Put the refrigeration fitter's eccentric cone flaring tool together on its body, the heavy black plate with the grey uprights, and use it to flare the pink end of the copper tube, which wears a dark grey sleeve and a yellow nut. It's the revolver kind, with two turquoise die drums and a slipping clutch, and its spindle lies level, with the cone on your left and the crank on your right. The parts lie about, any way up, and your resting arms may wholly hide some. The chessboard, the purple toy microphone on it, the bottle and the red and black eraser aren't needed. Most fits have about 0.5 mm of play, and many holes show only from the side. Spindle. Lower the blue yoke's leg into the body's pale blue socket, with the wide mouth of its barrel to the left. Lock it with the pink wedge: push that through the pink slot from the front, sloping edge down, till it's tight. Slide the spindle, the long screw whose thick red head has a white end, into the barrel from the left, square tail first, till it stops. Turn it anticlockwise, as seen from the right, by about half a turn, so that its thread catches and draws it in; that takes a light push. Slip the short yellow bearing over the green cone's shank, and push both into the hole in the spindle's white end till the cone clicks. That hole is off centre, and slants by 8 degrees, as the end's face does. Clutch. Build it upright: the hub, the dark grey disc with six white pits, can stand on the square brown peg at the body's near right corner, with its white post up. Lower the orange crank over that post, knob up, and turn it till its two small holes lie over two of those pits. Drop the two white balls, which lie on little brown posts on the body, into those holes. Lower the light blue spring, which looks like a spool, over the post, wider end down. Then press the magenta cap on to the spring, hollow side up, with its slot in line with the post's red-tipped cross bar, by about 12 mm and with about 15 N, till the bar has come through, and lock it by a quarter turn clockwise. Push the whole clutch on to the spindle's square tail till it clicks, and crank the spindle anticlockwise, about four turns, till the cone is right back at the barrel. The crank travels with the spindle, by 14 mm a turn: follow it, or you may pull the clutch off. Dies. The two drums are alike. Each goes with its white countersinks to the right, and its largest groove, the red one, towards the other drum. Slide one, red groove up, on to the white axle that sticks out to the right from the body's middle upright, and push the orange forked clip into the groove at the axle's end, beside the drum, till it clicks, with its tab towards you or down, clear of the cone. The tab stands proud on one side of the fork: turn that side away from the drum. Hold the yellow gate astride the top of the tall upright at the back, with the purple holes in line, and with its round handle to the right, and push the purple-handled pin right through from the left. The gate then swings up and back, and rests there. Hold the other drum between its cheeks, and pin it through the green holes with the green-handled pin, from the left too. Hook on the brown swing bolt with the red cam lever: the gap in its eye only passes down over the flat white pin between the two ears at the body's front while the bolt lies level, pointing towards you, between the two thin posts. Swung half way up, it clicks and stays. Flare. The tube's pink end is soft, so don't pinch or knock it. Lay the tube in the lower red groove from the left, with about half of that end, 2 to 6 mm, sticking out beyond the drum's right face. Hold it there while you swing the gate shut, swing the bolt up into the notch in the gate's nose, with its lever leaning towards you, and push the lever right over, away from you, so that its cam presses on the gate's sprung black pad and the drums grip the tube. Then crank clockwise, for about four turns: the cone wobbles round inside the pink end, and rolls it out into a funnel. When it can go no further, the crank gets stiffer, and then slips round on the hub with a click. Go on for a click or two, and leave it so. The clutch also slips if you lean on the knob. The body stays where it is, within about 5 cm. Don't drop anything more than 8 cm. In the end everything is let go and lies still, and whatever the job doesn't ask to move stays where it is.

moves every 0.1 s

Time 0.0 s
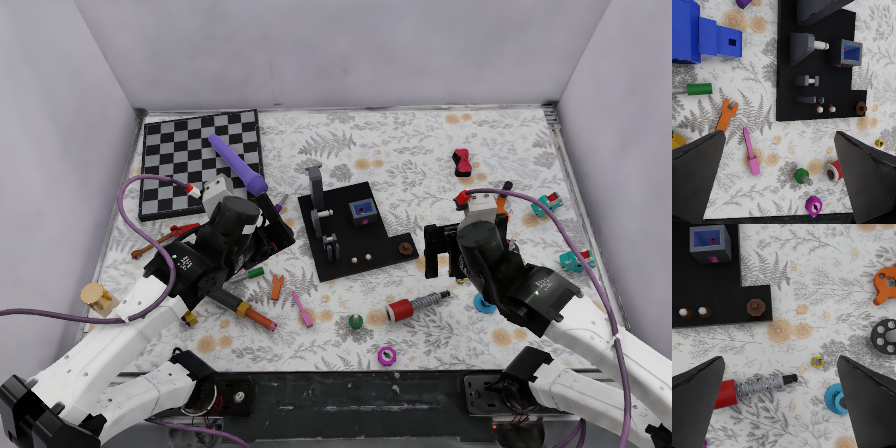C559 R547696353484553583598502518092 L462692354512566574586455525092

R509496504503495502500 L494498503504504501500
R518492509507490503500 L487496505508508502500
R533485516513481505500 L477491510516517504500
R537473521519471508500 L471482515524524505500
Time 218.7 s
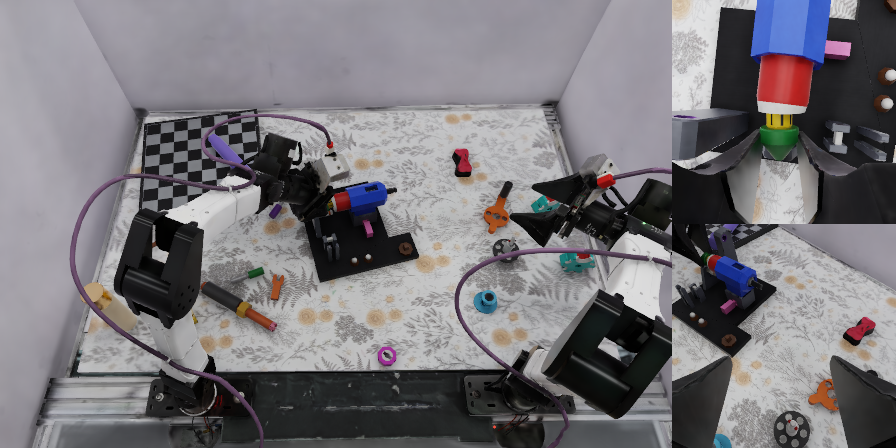C559 R581682369423508563564500577080 L488717389567567532537507407029

L522492506502504493490
L521492506502504493490
L519493506502503493490
L517494506501503494490
L514496506501502495490
L511498506501501496490
L511498506501501496490
L511498506501501496490
L511498506501501496490
L511498506501501496490
L511498506501501496490
L510498505501502496490
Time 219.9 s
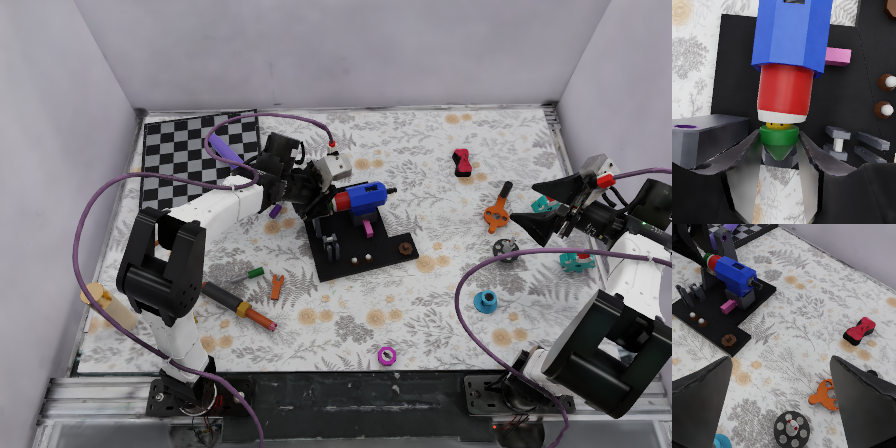C559 R581682369423508563564500577080 L490717390567567532538506408029

L506498503500501497490
L505498503501502497490
L503498502
L501498501
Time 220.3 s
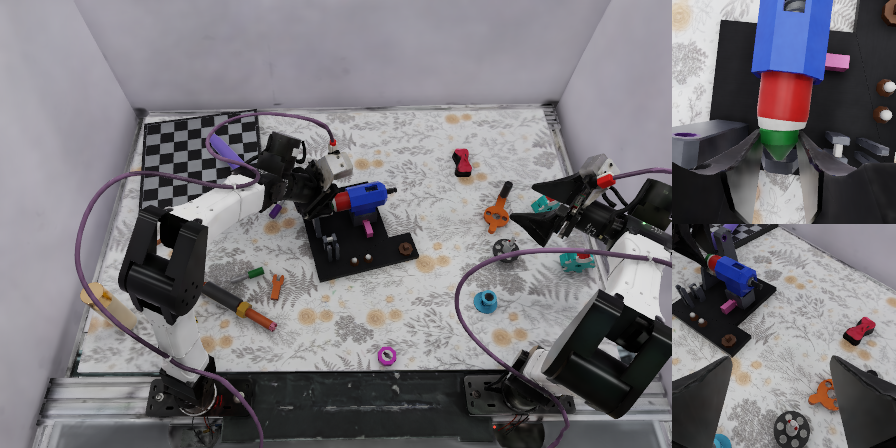C559 R581682369423508563564500577080 L491717390569566531537505407029

L501498501
L501498501
L501498501
L501498501
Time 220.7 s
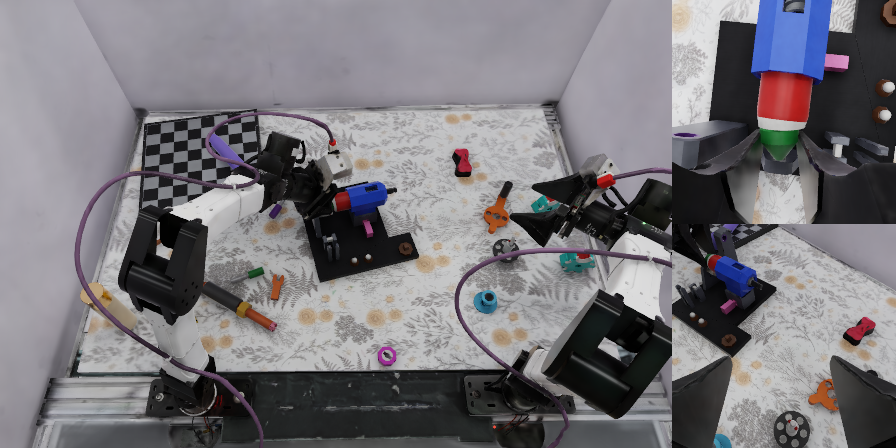C559 R581682369423508563564500577080 L491716390569565531537505407029

L500499501
L501498501
L501499501
L500499501
L501499501
L501499501501500500522
L500499501501500500522
L500499501500500500519
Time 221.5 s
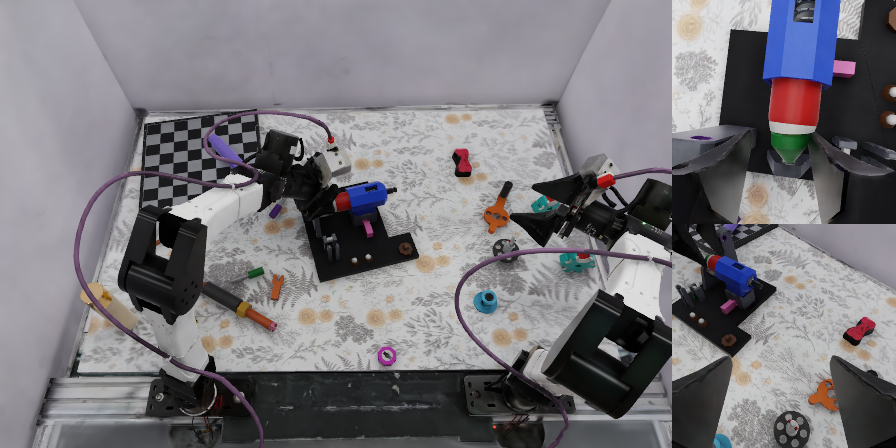C559 R581682369423508563564500577080 L491715392570563533537508407049

L500504494497500501500
L500504493496500501500
L500505493496500501500
L500504493496500501500
L492498490496500502500
L485492486496500502500
L477484483496500502500
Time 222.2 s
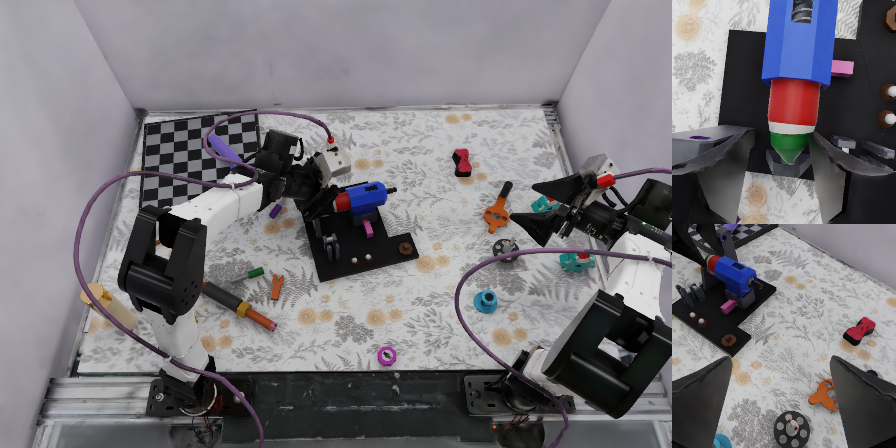C559 R581682369423508563564500577080 L491714391571563532536507407050

L469477480497499502500
L469482483497498503500
L471494487496497505500
L476510488493496507500
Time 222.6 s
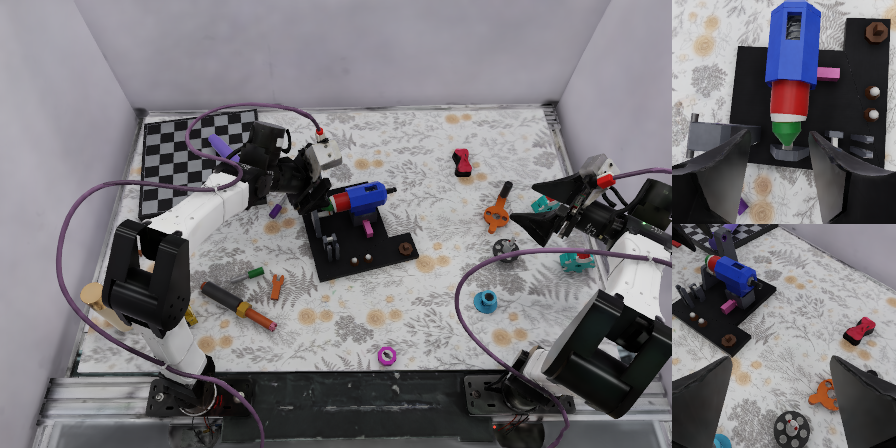C559 R581682369423508563564500577080 L489704390575557533534510406050

L479518488491496508500
L480518489492496508500
L480517490492496508500
L481516491493496507500
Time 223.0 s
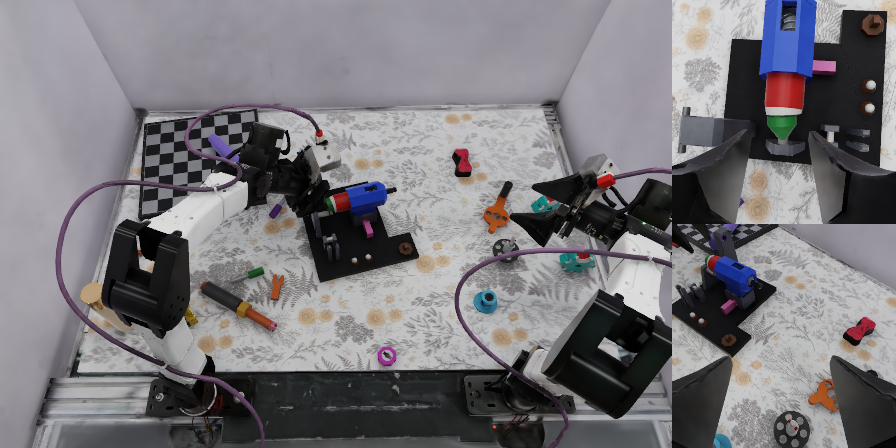C559 R581682369423508563564500577080 L488706388574560531534507406050

L483513492494496506500
L488511494496497505500
L493508494497498504500
L496505495
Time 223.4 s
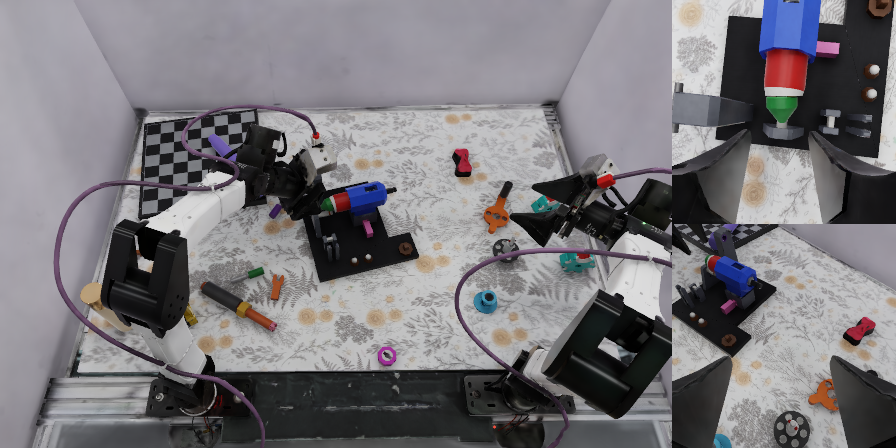C559 R581682369423508563564500577080 L484708387570564531536505407050

L498503497
L500501497
L501501498
L501501499
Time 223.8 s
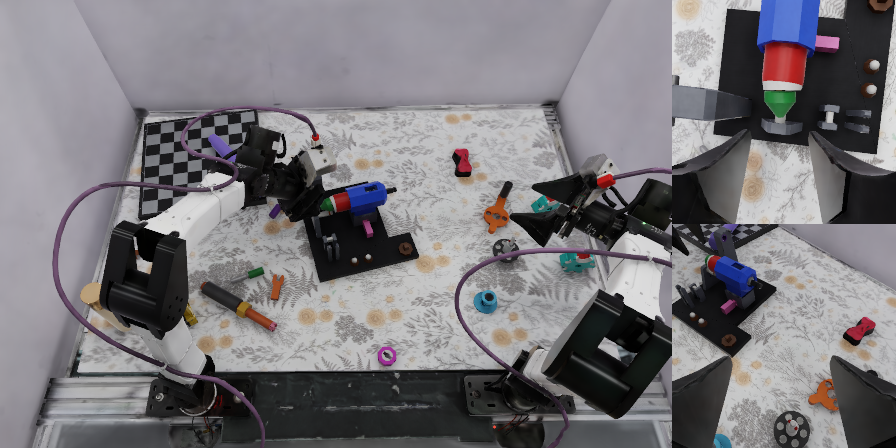C559 R581682369423508563564500577080 L483709386569565531537505407050

hold
L502500500
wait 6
R500501500499499499500 L490495498502499497505
R499502500498499498500 L480490495504497494505
R500507501495500495500 L462480488506494488512
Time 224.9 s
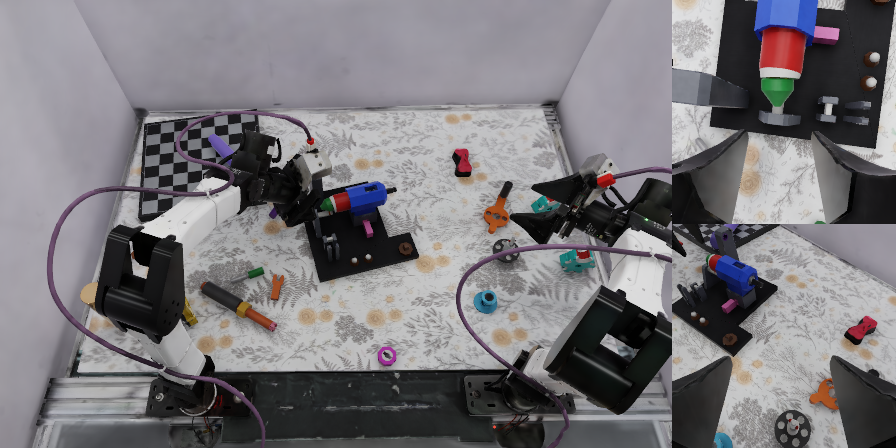C559 R581683369423509563563501577080 L479710385569565533539505408056

R501511500492501492500 L449469486509493483509
R502522500486501484494 L443461484511492480515
R502530500480499477494 L444459483512494478509
R502537499477497471489 L446462480512495478515
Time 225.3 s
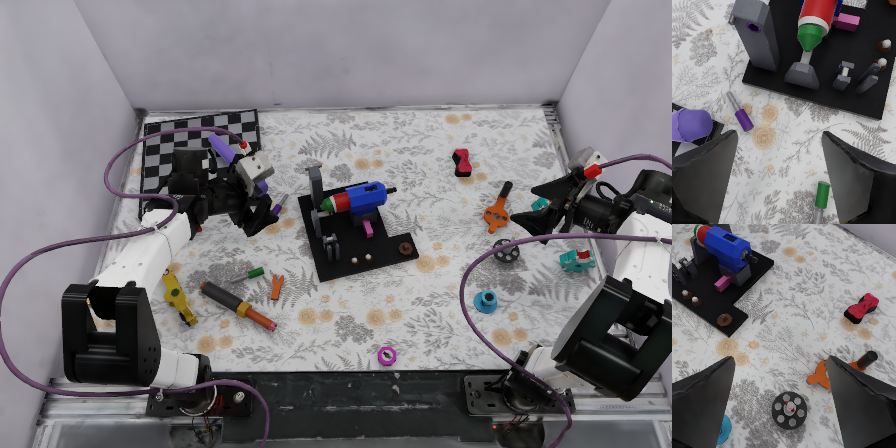C559 R582686370425522562564501577075 L460701381571551548552507415072

R503542496475496467493 L447465478511497478509
R506543494475495465490 L448467476510498478506
R509542493476493464494 L449465475510499477500
R512540494478492463490 L453468474510500478500
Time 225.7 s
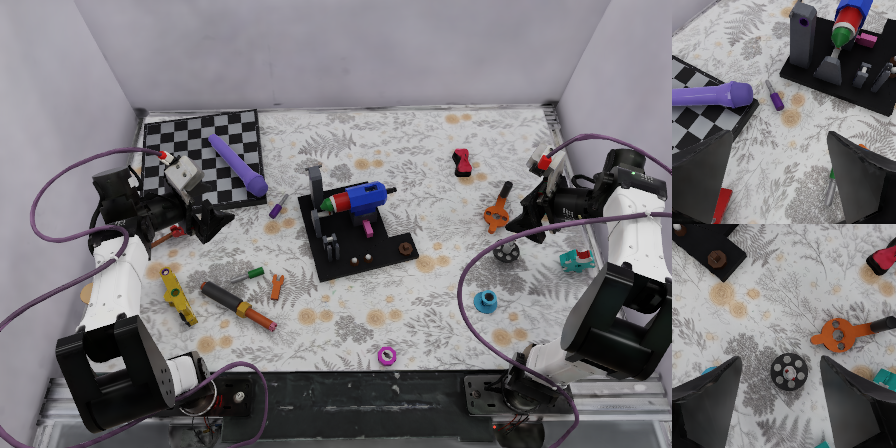C559 R581698370434560546557500582063 L436689375571528565566507425080

R514538494479490462494 L457471472508501478500
R514536494481489462494 L474479476506504481500
R516533495483487462500 L488483481504505484500
R517531496484486462500 L501486490502507488500
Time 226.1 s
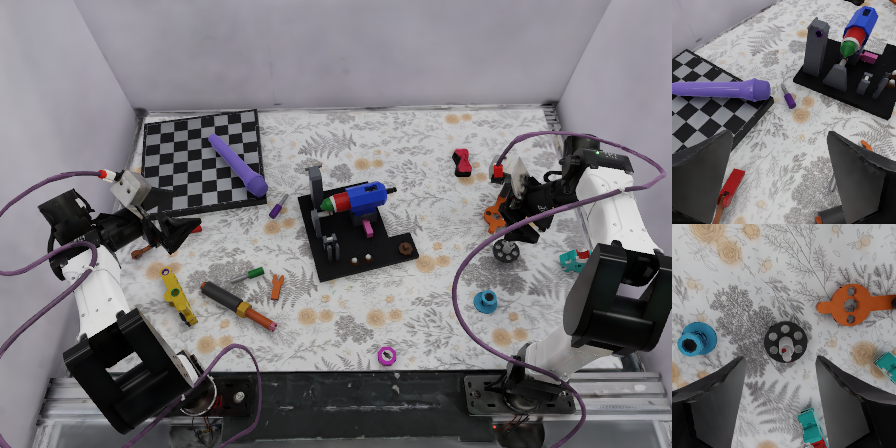C559 R581709370454585525545498589057 L424684369571514569570504428080

R518529496485485462500 L505490495501506491500
R518526498487484463500 L504492498500505493500
R518523498489483464500 L502494500499504494500
R518517499491485469500 L501494500499503495500
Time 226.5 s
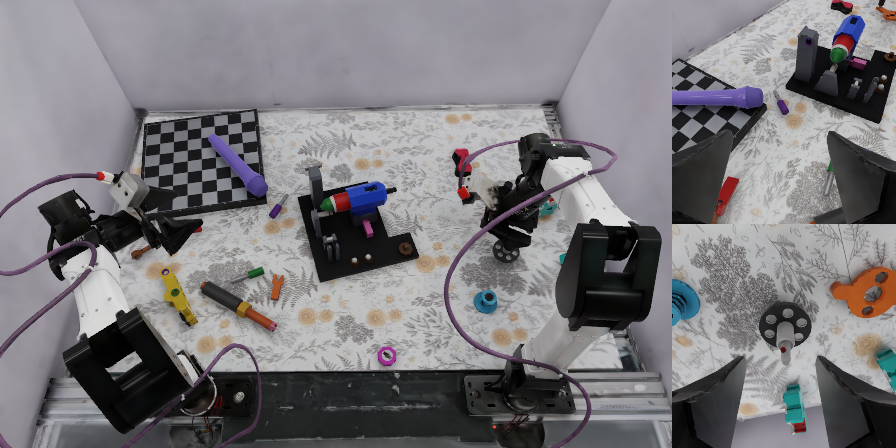C559 R583718369481598506529500596057 L425683368573511567567503426080

R516511500494488474500 L500495500499503495500
R515505501496492482500 L500495500499502496500
R512500501498496488500 L500497500499501497500
R509498501499497492500
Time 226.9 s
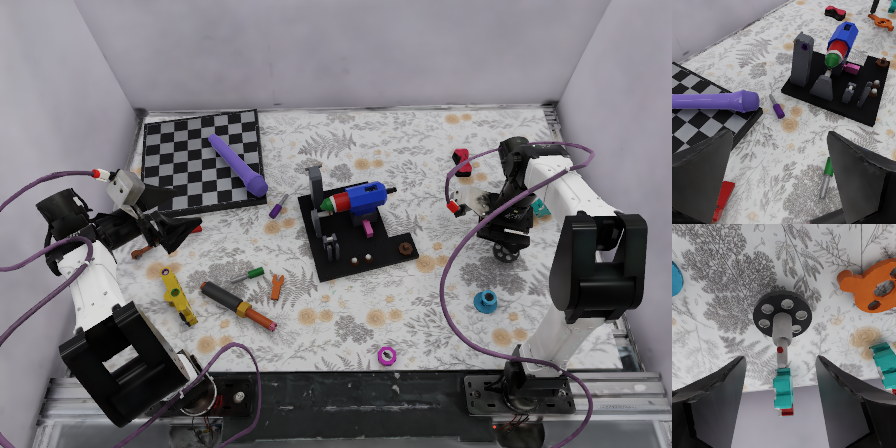C559 R586721369495600501521500598057 L425682369575509566566500425080

R506497501500498495500
R504497501500498496500
R503498501500498496500
R502498501500499497500
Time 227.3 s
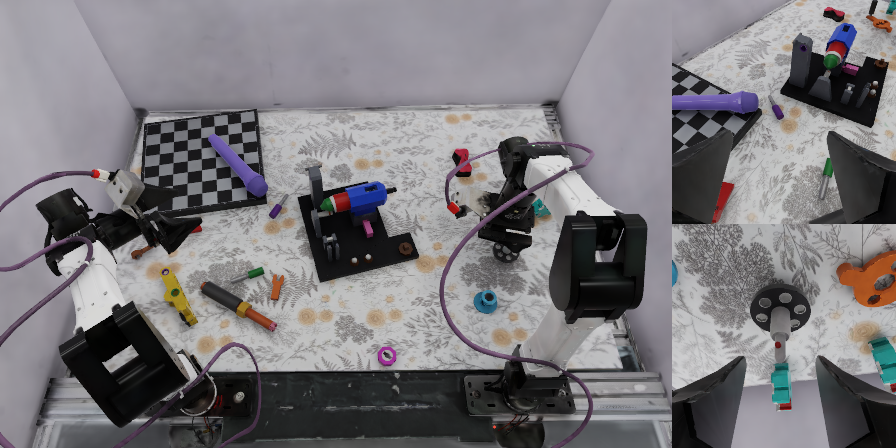C559 R587721369498600501521499598057 L425682368575509565566500425080

R501498500
hold
hold
hold
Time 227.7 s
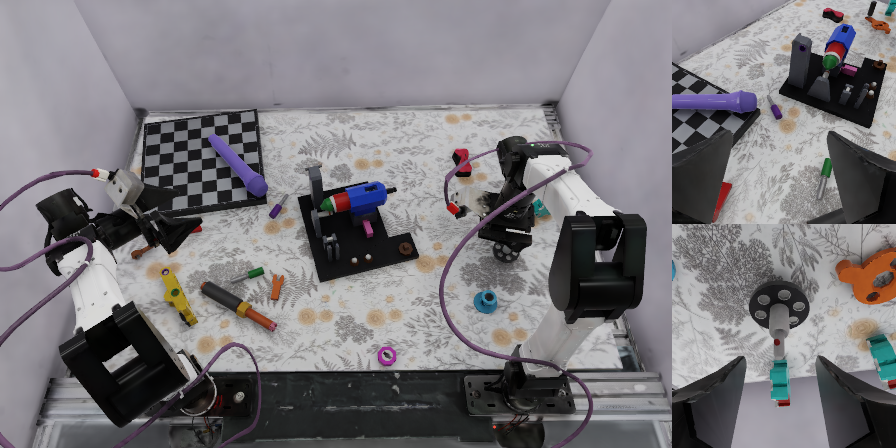C559 R587720369500600501520499598057 L426682368575509565566498425080

hold
hold
hold
R500510500500500501488
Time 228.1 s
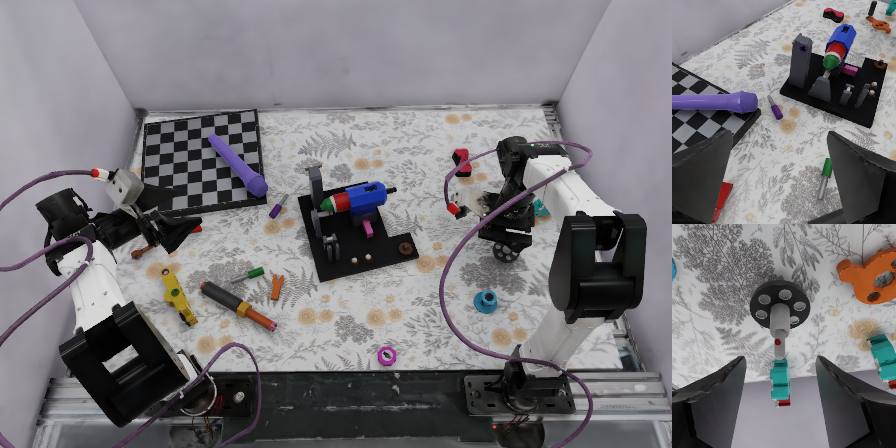C559 R587720369500600501520499598057 L425682368575509566566499425080

R500517500499500501488
R500519500499500501491
R500524498
R500525496
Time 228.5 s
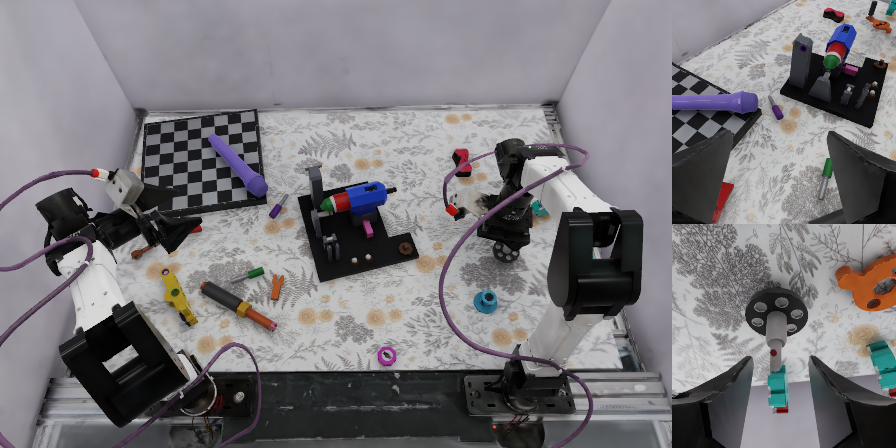C559 R587723370500600501520499598045 L425682369575509566566499425080

R499524497
R499522498
R499520498
R499519498
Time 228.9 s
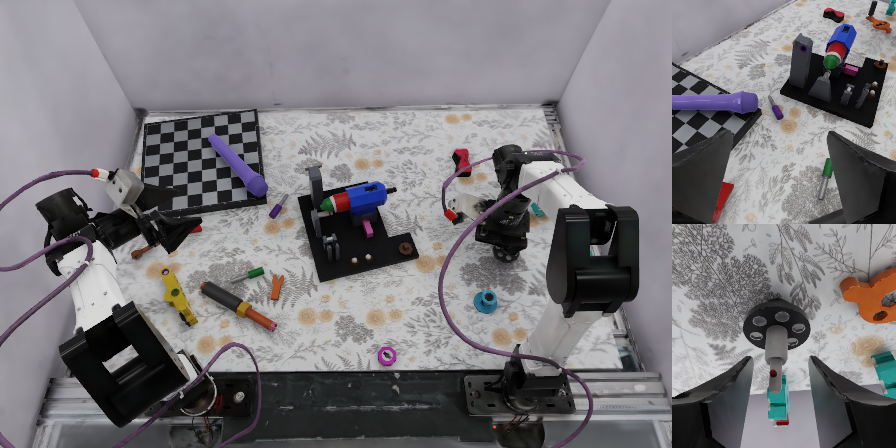C559 R587727369500600500519500598045 L425682369575509566566499425080

R499518497
R500518497
R499516496
R499514496
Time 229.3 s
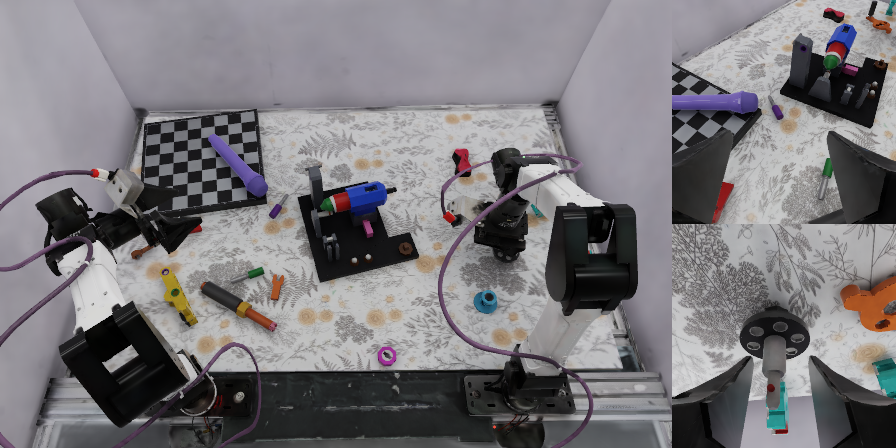C559 R587730370500600501519499598045 L425682369575509566566499425080

R499511495
R499510495
R499510494
R499509494
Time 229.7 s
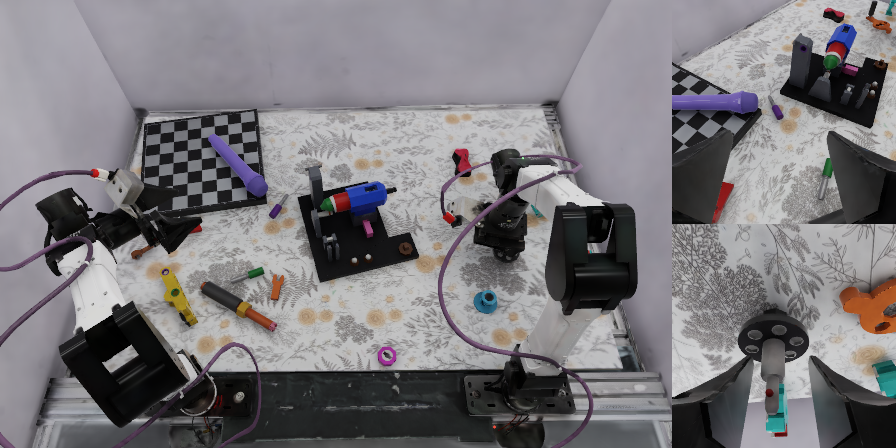C559 R587731370500600501519499598045 L425682369575509566566499425080

R499508495
R499505498
R499502500
hold
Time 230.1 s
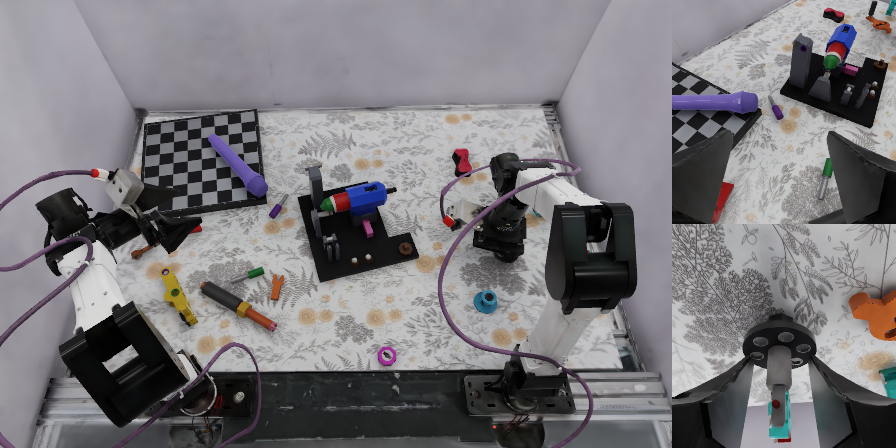C559 R587732369500600500519500598045 L425682369575509566566499425080

hold
hold
hold
R500500499500500500462
R500500499500500500462
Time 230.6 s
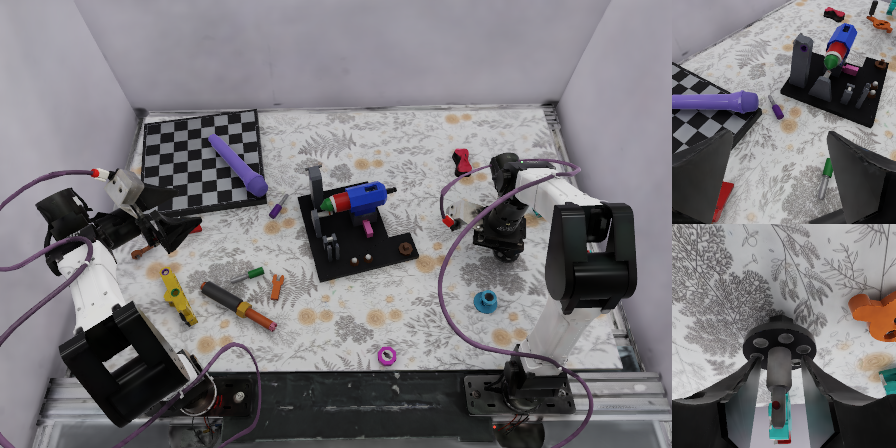C559 R587732369499600500519500598025 L425682369575509566566499425080

R500500499500500500474
R500499500500500500491
R500499500500500500490
R500499500500500500490
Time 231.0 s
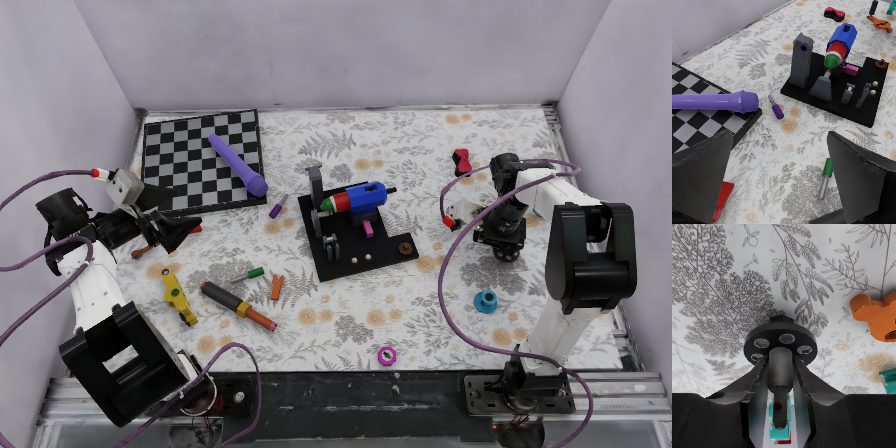C559 R587733369499600500519500598018 L425682369575509566566499425080

R500492500
R500484500
R500471500
R500458500
R501451503
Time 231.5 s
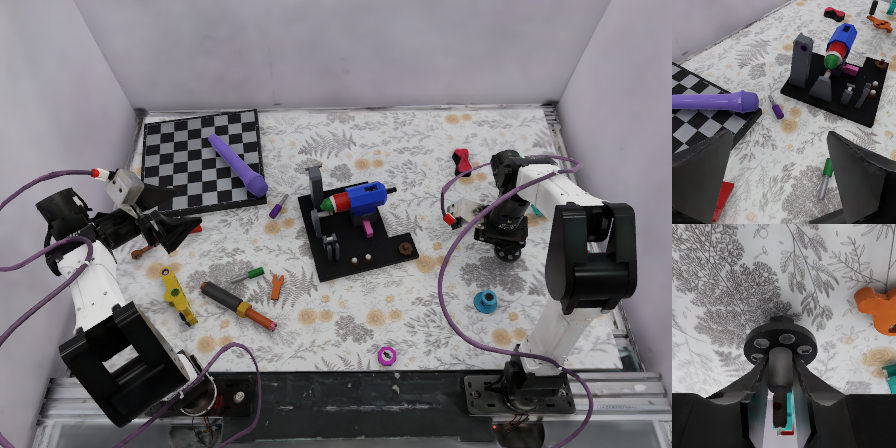C559 R587729368499600497520503598018 L425682369575509566566499425080

R501449503503500500490
R501462499
R501474498
R501483498
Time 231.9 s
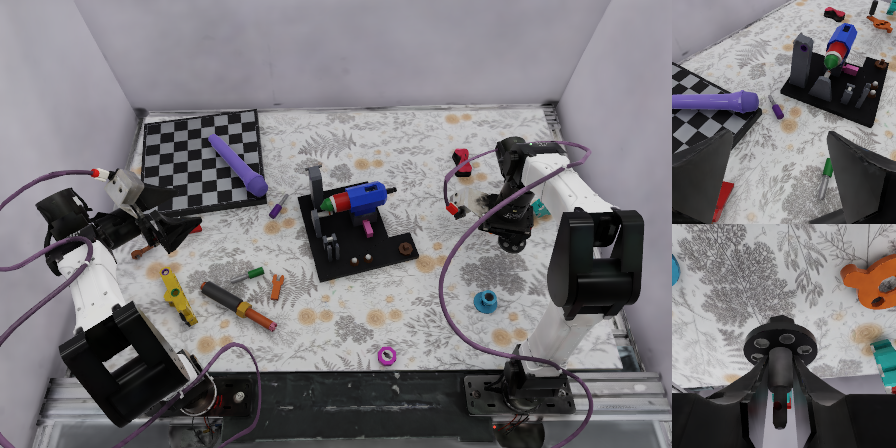C559 R587721368499600498520502598018 L425682369575509566566499425080

R501485500
R501486503503500500490
R501486504504500500490
R501487505504500500490
